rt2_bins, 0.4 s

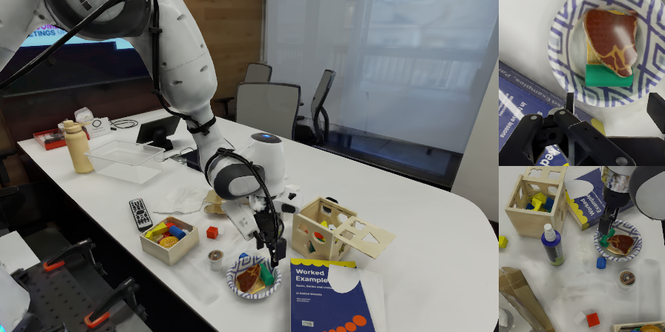R 533 -228 96, 0 -1 -100, 40 92 -1, 73. Camera 39 -579 669, 69 57 -44, 63 -77 -1

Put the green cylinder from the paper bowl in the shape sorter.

0 127 129 124 128 128 128 43
